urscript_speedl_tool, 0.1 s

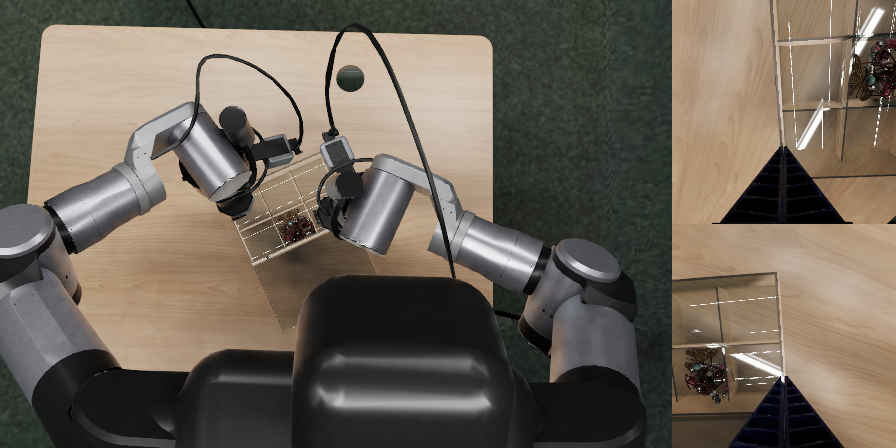R 18 1330 241, -18 96 22, 92 8 39, 3. L -164 1325 264, 7 100 2, 39 -1 -92, 2. Camera 1403, 0 99 16, 100 0 0

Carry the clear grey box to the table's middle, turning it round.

speedl(in_tool([-0.011, -0.066, 0.000, -0.16, 0.05, 0.61]), a=5) # right
rq_move(255) # right
speedl(in_tool([-0.001, -0.082, -0.003, -0.06, 0.00, 0.63]), a=5) # left
rq_move(255) # left
